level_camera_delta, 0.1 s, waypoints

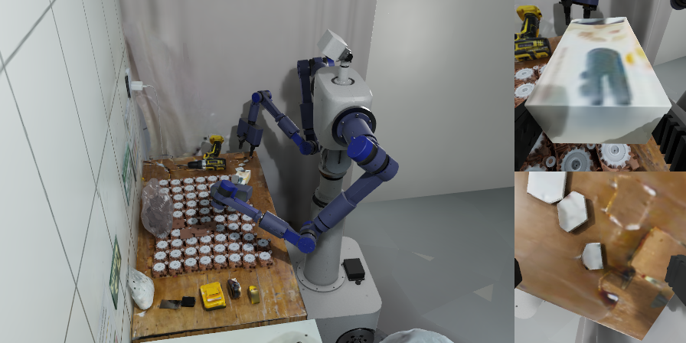R -58 1222 1977, -20 97 -14, -61 -1 79, 82. L -78 1123 1542, 22 36 91, 97 2 -25, 52. Camera 1291, 0 56 83, 100 0 0

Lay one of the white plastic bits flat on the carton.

R511506508501502496501 L500500500500500499460
